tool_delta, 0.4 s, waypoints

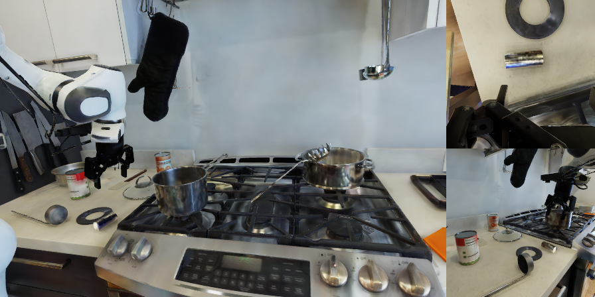R -367 279 764, -23 96 17, 54 -2 84, 88. Camera 426, -2 25 97, 100 9 0

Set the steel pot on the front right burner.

R446518434495482501500
